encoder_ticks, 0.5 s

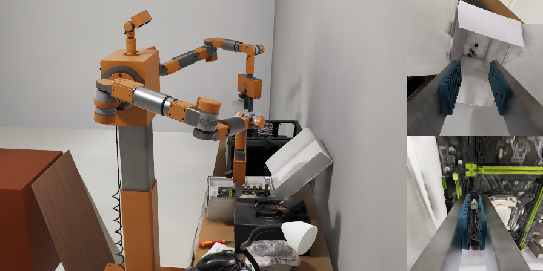R joints -9 65 -4 -87 82 81 -118, 448 -237 77, -1 1 -100, -2 100 1, 7. L joints -16 41 14 -89 80 -88 -71, 474 421 213, 0 1 -100, -53 85 1, 30. Camera 473 -1775 862, -10 93 -34, 99 10 0
1945,2786,1998,1056,2986,2973,705,7,1867,2518,2209,1039,2954,1042,1244,30

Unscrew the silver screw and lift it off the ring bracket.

1943,2765,2038,1017,3031,2924,709,0,1867,2518,2209,1039,2954,1042,1244,30
